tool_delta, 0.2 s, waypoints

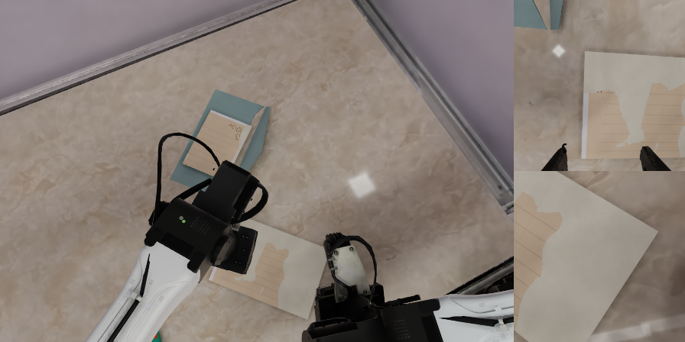R 125 707 64, -23 88 41, 96 16 22, 24. L -39 701 136, 13 98 12, 96 -9 -28, 54. Camera 766, 1 93 36, 100 -1 0

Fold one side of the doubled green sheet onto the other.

R492505517501500500501 L497499521499501501501
